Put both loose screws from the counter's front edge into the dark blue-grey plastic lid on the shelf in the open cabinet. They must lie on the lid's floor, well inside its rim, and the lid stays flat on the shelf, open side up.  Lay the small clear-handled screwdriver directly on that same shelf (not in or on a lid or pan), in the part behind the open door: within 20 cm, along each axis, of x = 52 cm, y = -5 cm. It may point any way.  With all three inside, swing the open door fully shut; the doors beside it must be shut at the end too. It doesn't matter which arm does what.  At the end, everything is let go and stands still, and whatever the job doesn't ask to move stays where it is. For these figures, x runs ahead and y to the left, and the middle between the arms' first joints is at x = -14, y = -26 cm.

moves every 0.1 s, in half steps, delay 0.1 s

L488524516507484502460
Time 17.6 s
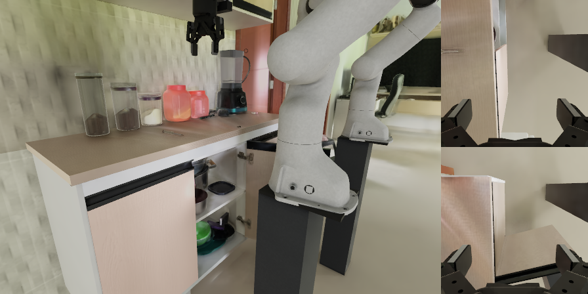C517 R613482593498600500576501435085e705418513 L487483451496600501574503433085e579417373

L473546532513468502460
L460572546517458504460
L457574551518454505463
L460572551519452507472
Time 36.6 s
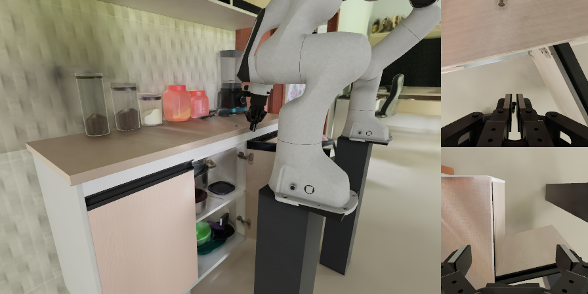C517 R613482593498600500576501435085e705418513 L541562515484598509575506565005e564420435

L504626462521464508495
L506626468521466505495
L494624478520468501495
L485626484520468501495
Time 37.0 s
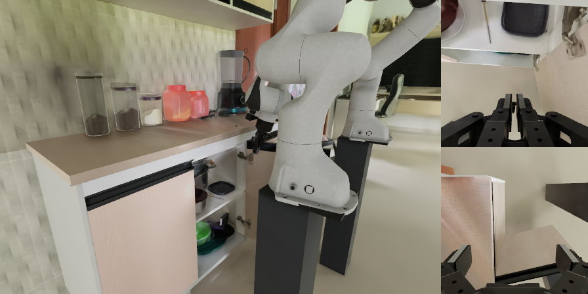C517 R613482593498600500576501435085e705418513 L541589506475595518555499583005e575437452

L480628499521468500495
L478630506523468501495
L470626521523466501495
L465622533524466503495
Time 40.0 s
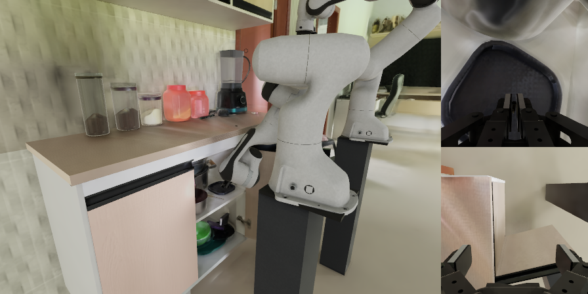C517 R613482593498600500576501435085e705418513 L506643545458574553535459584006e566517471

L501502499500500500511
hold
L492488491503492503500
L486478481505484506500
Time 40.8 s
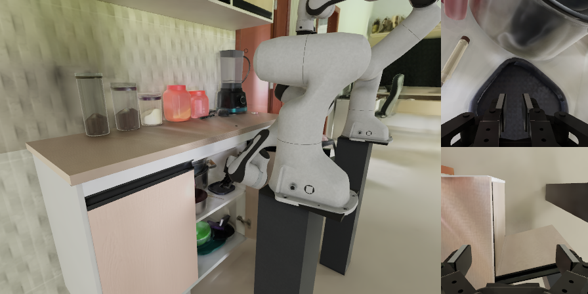C517 R613482593498600500576501435085e705418513 L506637532443569545516456588017e578512469

L589486410480492475509
L587478423475506474509
L589456434472516474506
L589438437473522479500
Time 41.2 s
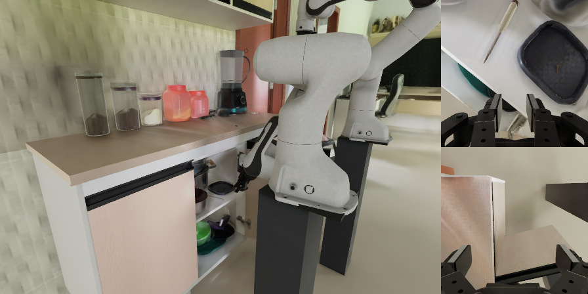C517 R613482593498600500576501435085e705418513 L526633516458585532511469595026e581490471

L578410449476528482500
L570400459477530483500
L551388473478528485500
L539382484480528486500
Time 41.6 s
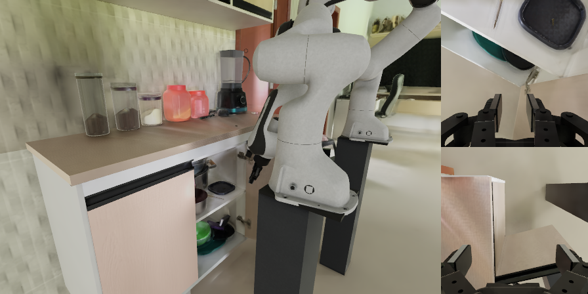C517 R613482593498600500576501435085e705418513 L541613508474593525529483594026e574461467

L530378498484528488500
L518376502486526491500
L504378510486524491500
L500378516485524492500
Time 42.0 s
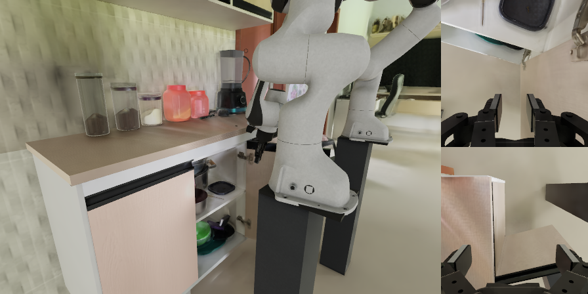C517 R613482593498600500576501435085e705418513 L546587510486597519546489588026e565434452

L489380523486524494500
L483382529486524494500
L469392538486526494500
L453396547483526493500
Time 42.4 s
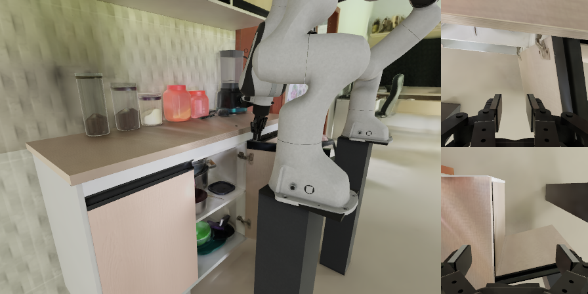C517 R613482593498600500576501435085e705418513 L542561517494599513562494578026e556419436

L439420554485526495500
L436438560485526495500
L439470557489522497500
L442486555489518497500
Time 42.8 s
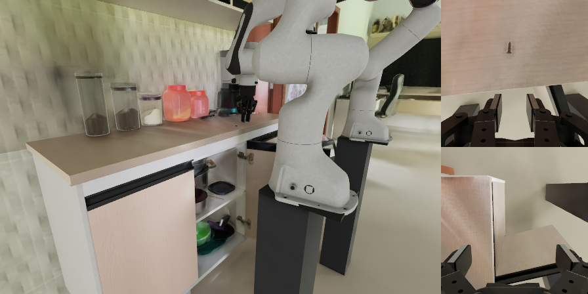C517 R613482593498600500576501435085e705418513 L528547530499600504575498566026e551417434

L456500541493514498500
L465502533493510498500
L484502515
L496500501
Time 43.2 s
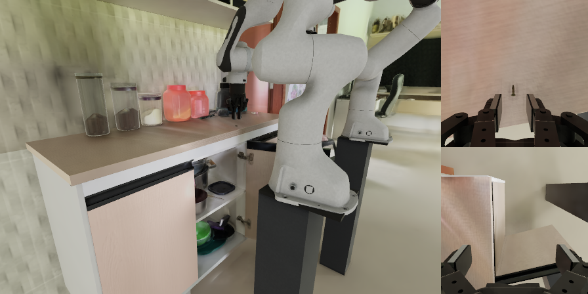C517 R613482593498600500576501435085e705418513 L520547537500600500580500560026e549421441

L504500496
L502500496
hold
hold
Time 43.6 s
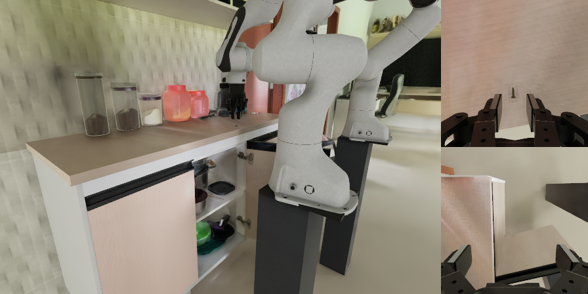C517 R613482593498600500576501435085e705418513 L521547537500600500580500560026e549422442

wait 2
L502516496
L502532493
L500538497
L500532503
L500518503
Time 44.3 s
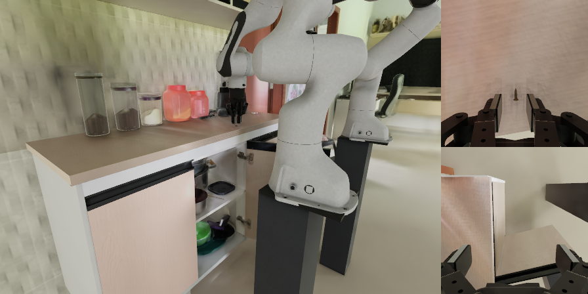C517 R613482593498600500576501435085e705418513 L521553536500600499580501560026e549423444

L500514503
L500512503
L500510503
L500508503501500501474
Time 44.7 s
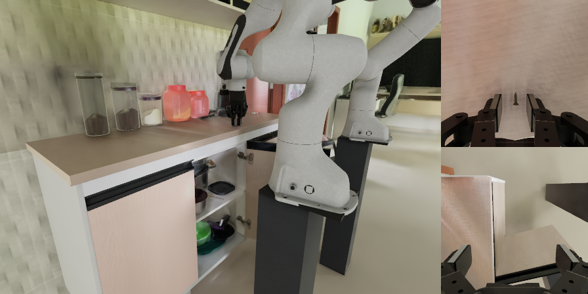C517 R613482593498600500576501435085e705418513 L521555536500600499580501560026e550424445

L500506503501500501474
L499506501500500500477
L497506500500500500486
L496506498500500500494
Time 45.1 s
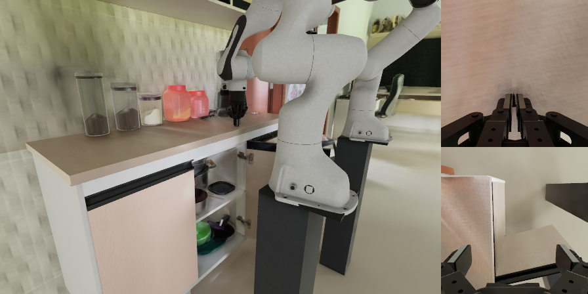C517 R613482593498600500576501435085e705418513 L521555536500600500580500560005e550424445

L499506499500502500495
L499496499500502500495
L499486499
L503472495
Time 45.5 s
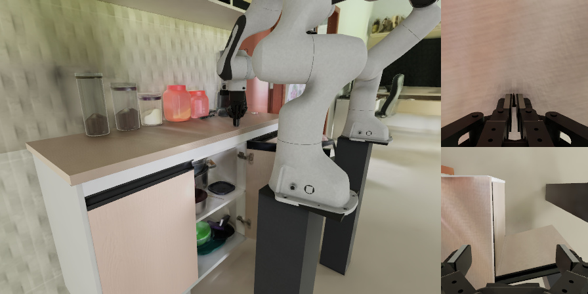C517 R613482593498600500576501435085e705418513 L521555536500600500580500560005e549424444

L507460493
L506472495
L501492499
hold
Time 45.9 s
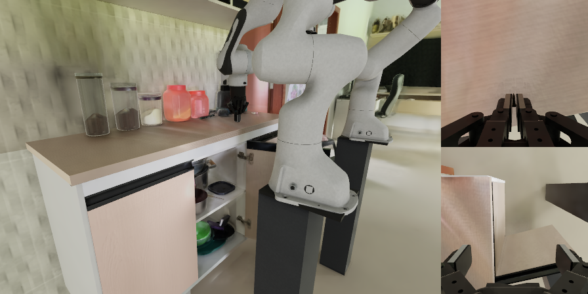C517 R613482593498600500576501435085e705418513 L522550535500600500580500560005e549422441

hold
L500494503
L500494500
hold
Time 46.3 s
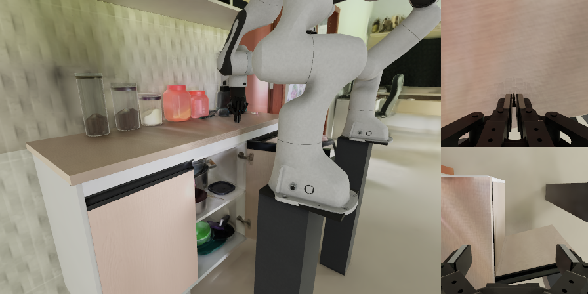C517 R613482593498600500576501435085e705418513 L522550535500600500580500560005e550422441

hold
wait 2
L528494475503490500495
L555486448506482500495
L581512423513476502495
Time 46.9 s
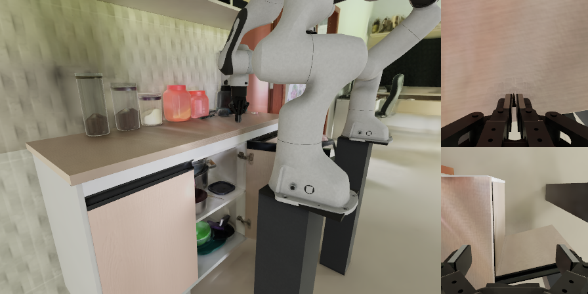C517 R613482593498600500576501435085e705418513 L528549530500600501576499565005e551420438

L579542417515470502495
L559590428517468507495
L546604446517470507495
L528618462516474509495
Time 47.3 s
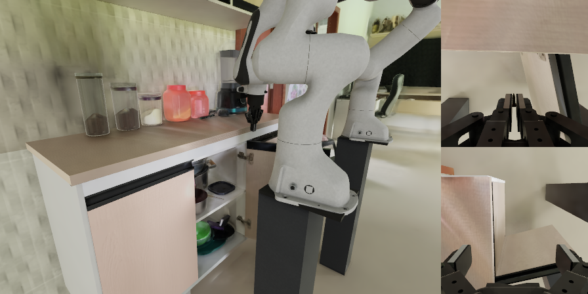C517 R613482593498600500576501435085e705418513 L541563515495599512559493580005e556419435

L520624466516474509495
L510626475515474511495
L504628480515476511495
L488628492516474512495
